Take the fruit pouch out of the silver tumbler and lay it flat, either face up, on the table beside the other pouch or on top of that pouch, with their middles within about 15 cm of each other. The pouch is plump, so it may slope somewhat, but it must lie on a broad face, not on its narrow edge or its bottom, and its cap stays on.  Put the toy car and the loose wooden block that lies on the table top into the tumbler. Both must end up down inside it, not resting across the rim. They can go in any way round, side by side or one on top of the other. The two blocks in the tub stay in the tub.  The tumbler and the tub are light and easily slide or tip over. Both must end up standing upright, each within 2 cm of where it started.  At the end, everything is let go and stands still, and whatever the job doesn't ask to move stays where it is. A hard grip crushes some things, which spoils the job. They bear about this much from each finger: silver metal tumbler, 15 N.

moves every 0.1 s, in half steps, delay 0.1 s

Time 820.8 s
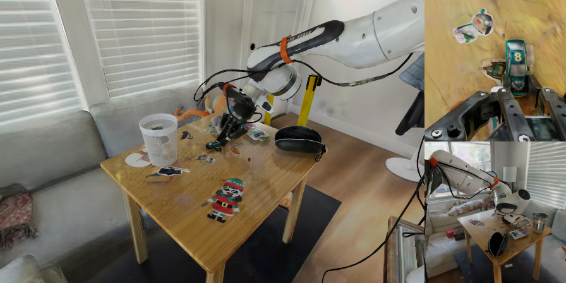C532 R508608422445580475455497589026e619515354

R503380505533460496490
R507382507535458497490
R508386512535456497490
R509390516535454497490
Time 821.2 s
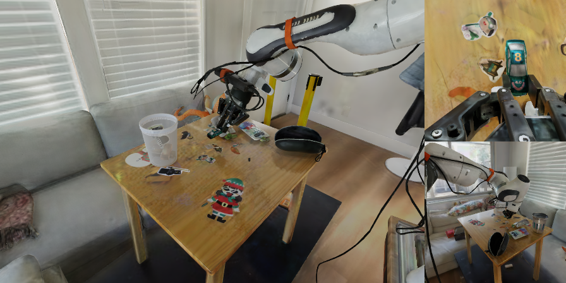C532 R508597423453586479441488580026e620514352

R509392518537452497490
R510396524537450497490
R510396524537450497490
R509398528536450495490
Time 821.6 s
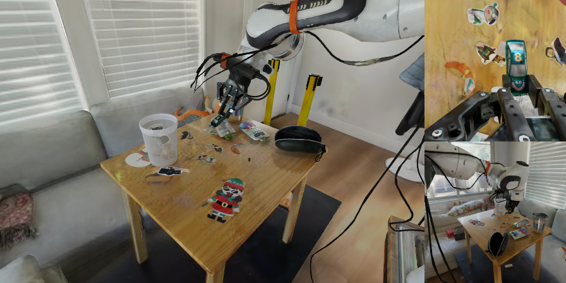C532 R511583428462592487423477560026e620513351

R510400532536450495490
R509406540536450495490
R505412546536448495490
R504420554536448495490
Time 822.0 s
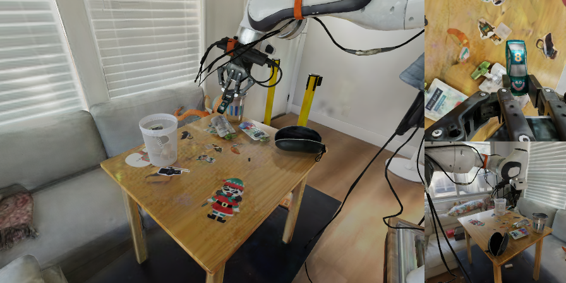C532 R514571433470595496411473538026e620514352

R503426558536448495490
R502432564536448495490
R503436568536448493490
R506442573536448493490
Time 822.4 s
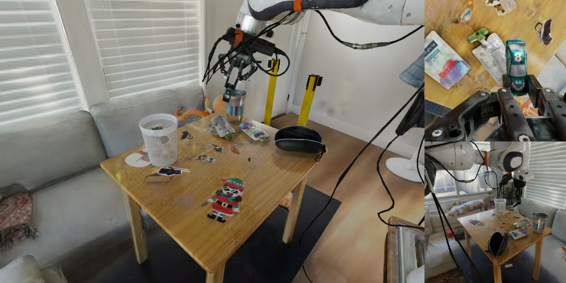C532 R516563442474596507404474513026e618515353

R508448575536446493490
R509456579536446493490
R509462581536446493490
R504468586538446495490
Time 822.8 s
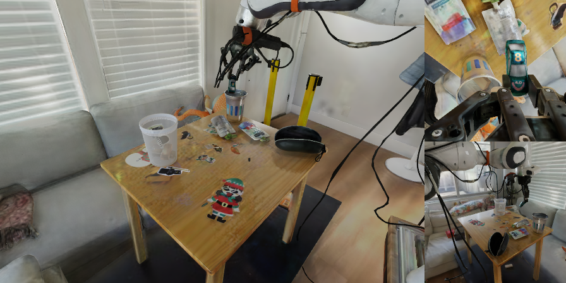C532 R520559453478596518403480487026e616517356

R501476588540446495490
R501484588540446495490
R504490584540448495490
R505502580535452497490
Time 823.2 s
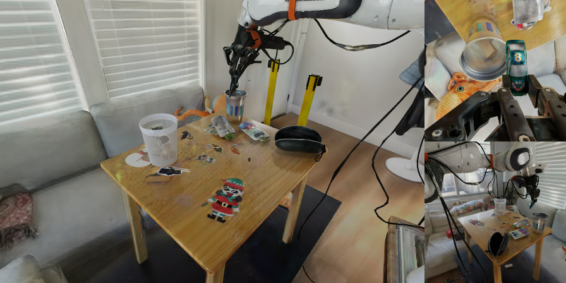C532 R521558464478593529407488466026e616519358

R508510575531456496490
R507520558521468498490
R506524542514478501490
R500542520506484501490
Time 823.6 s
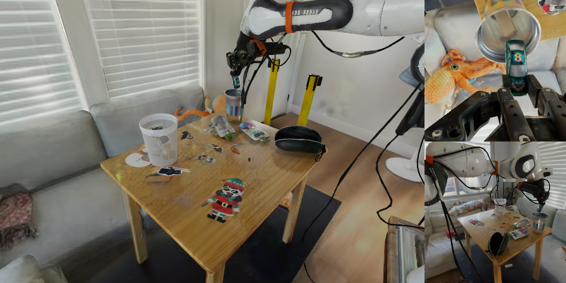C532 R524563477476590537415499448026e616520361

R497556504502486500490
R495564495500488500490
R495542493500490502490
R495534493500490502490
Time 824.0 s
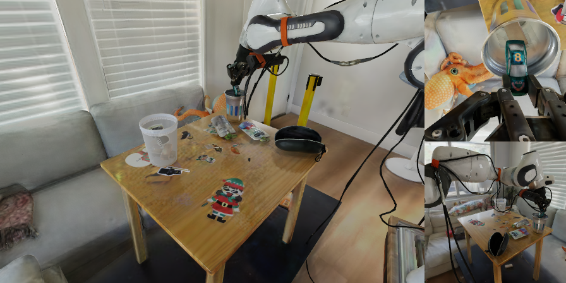C532 R525573479477590536416500446026e615522362

R496524491500490502490
R494520491501490504490
R493514493501490504490
R491510494501490504490
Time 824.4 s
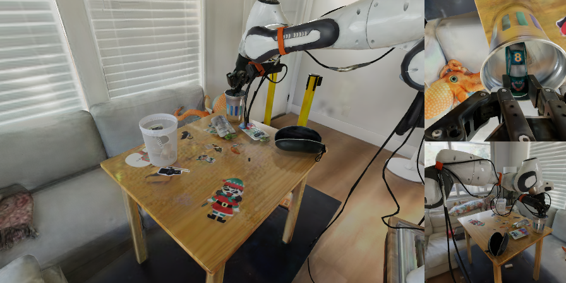C532 R525582479479592534416501446026e615523363

R491506494503490505490
R491502494503490507490
R491500494503490507490
R491498494503490507490
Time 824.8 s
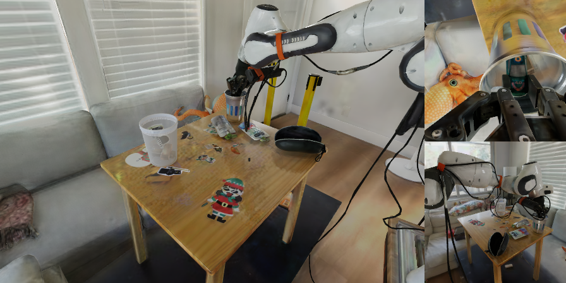C532 R526586478480592533416501446026e614523364

R489494494503490507490
R489492494503490507490
R489490494503490507490
R489488496503492507490
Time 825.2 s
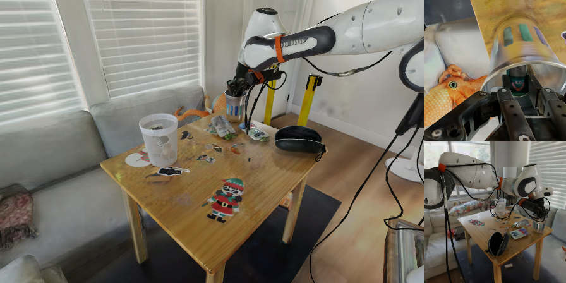C532 R526588478480592533416501446026e614523364

R489484496503492507490
R489482496503492507490
R489480496503492507490
R489480496503492507514
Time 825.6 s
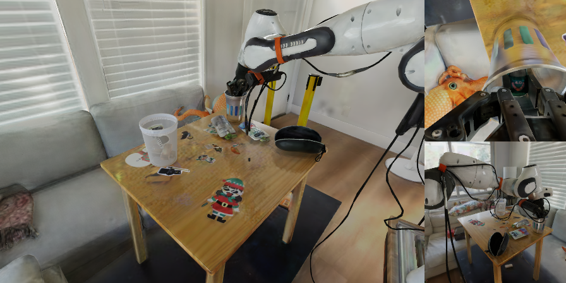C532 R526589478481593532416501446026e614523364

R489480496503492507512
R489480494503492507512
R491484492501494506505
R496488489499496506500
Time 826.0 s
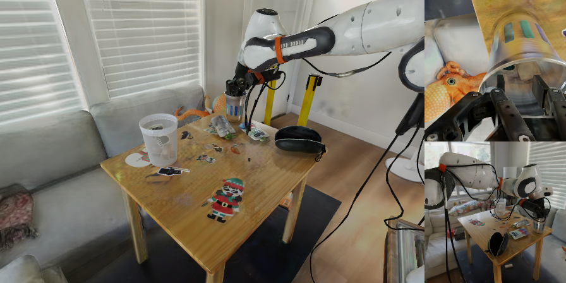C532 R525588479479592534417502444038e614523364

R500494490
R503498493
R505502495
R504504499
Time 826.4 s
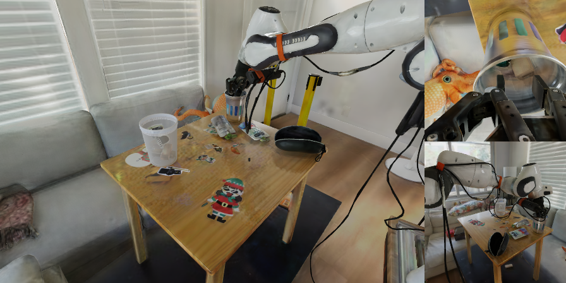C532 R524586478476591533418500443038e615522363

hold
hold
hold
hold
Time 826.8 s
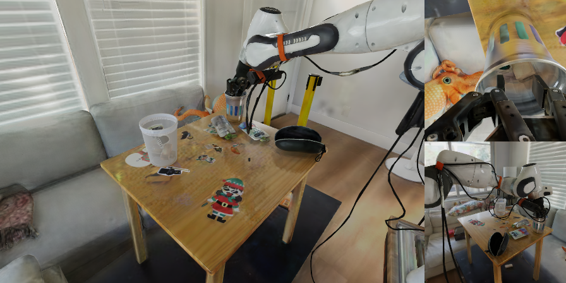C532 R525587477476591533418499443038e615522363

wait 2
R500470498
R503442493
R514410482500500498509
R522390470498500498509
R532398459497500495521
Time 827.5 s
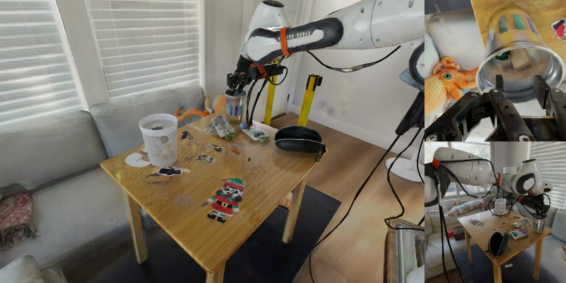C532 R525580477475591534418499443044e617520361

R538414452497500495514
R530450463497500495511
R521480474497500493500
R513504484497500493500
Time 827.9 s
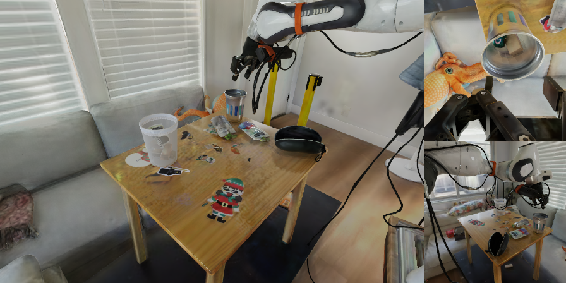C532 R529566472474590534418498442061e621515357

R510514490497502493500
R507512493497502493500
R507508495497502493500
R507504497
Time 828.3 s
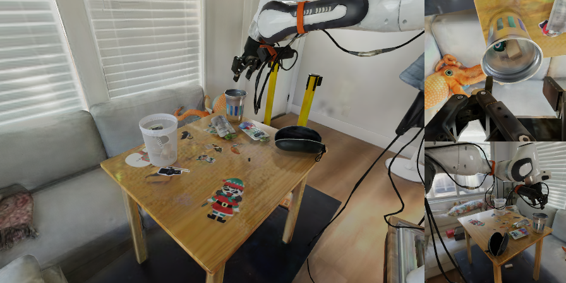C532 R529567471475591533418498442061e622515356

R506500499
R505496505
R505494507
R503494507
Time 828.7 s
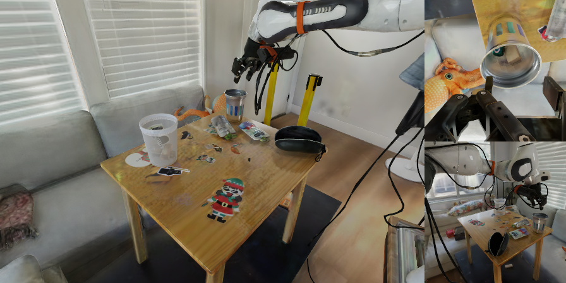C532 R530567470476592532419499442061e622515356

R501496506
R497498504
R497500504
R495502503
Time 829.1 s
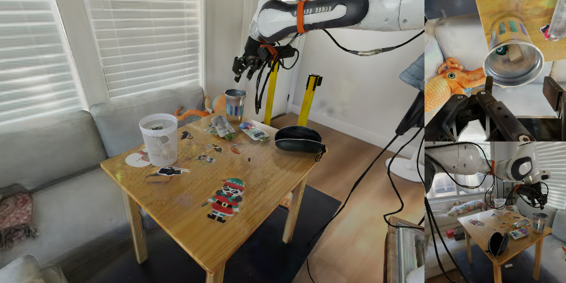C532 R530566470477592533418500442061e621515356

R497504504
R497504504
R497504504
R497502504
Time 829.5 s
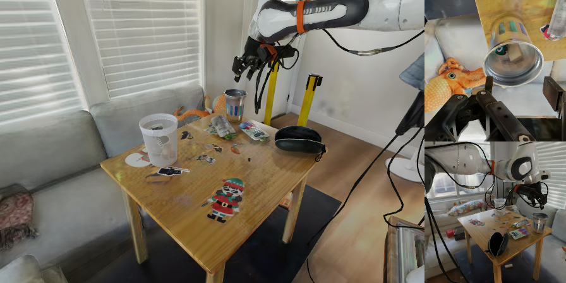C532 R530566470477592533418500443061e621515356

R497502504
hold
hold
hold
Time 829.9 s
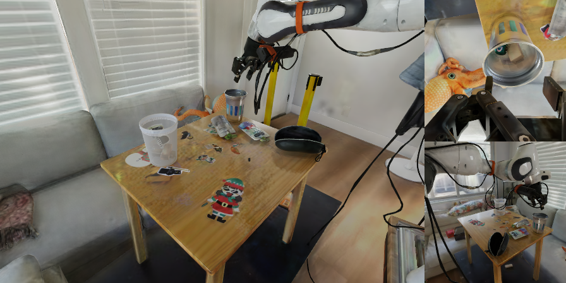C532 R530567470477592533418500443061e621515356

hold
hold
hold
hold
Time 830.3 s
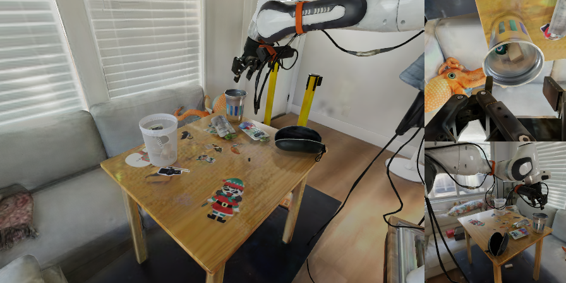C532 R530567470477592533418500443061e621515356

hold
hold
hold
hold
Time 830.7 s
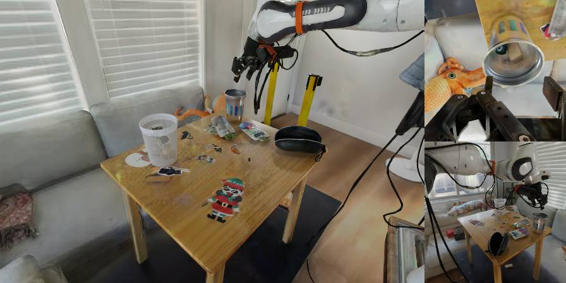C532 R530567470477592533418500443061e621515356

hold
hold
hold
hold
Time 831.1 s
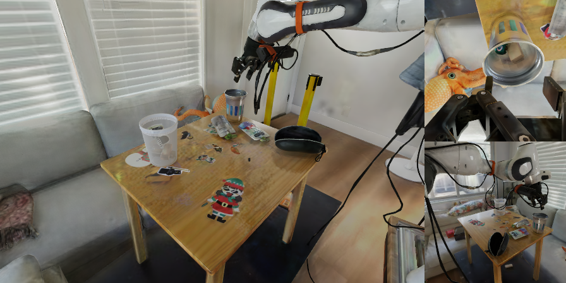C532 R530567470477592533418500443061e621515356

done
